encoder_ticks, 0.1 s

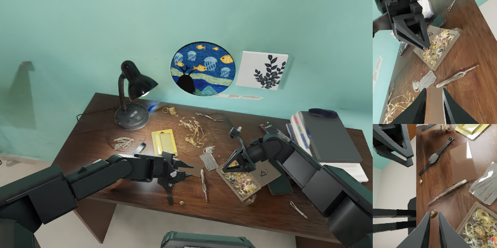R joints -52 27 67 -50 -100 55 68, 469 -97 92, -26 77 -58, 79 -18 -59, 11. L joints 45 -35 -68 90 4 -30 2, 440 25 108, 27 -84 -46, -79 8 -61, 21. Camera 35 25 811, 65 2 -76, 7 -100 3
1452,2358,2812,1482,908,2677,2825,11,2564,1644,1270,3073,2094,1709,2069,21

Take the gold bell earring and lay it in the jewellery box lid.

1415,2374,2825,1498,971,2673,2842,6,2549,1600,1289,3095,2160,1697,2043,22
